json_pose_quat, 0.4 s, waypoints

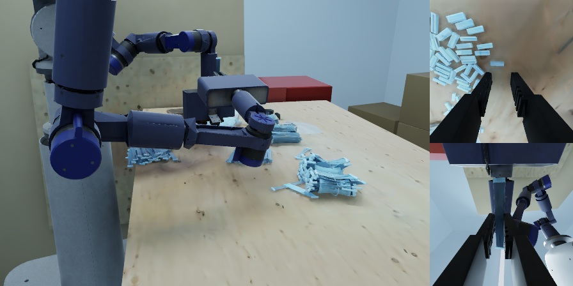R 369 -26 210, 9 98 18, -100 9 0, 9. L 374 58 12, 0 0 -100, -100 -2 0, 21. Camera -4 -915 365, 36 87 -33, 93 -38 0
{"right": {"position": [0.369, -0.026, 0.210], "rotation": [0.564, -0.433, 0.474, 0.519], "gripper": 0.009}, "left": {"position": [0.374, 0.058, 0.012], "rotation": [0.002, 0.715, -0.699, -0.001], "gripper": 0.021}}

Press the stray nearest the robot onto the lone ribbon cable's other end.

{"right": {"gripper": 0.003}, "left": {"position": [0.375, 0.052, 0.012], "rotation": [0.003, 0.713, -0.701, 0.001], "gripper": 0.022}}
